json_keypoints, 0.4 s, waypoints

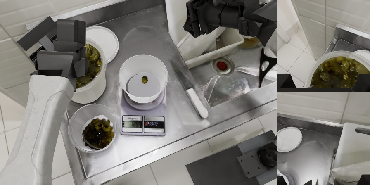R 440 -222 220, 78 21 -59, 25 -97 0, 46. L 453 199 197, 67 40 -63, 49 -87 -3, 39. Camera 84 99 764, 35 -14 -92, -38 -93 0
{"right": {"points": [346.3, -246.9, 291.4, 431.5, -190.5, 220.4, 448.1, -254.0, 220.1]}, "left": {"points": [373.5, 151.6, 273.3, 467.9, 173.5, 196.7, 438.9, 224.8, 198.3]}}

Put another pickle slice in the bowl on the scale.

{"right": {"points": [346.4, -246.5, 292.4, 431.4, -190.6, 220.8, 447.7, -253.9, 220.6]}, "left": {"points": [383.8, 150.5, 271.3, 478.4, 174.5, 195.6, 448.3, 224.8, 196.6]}}
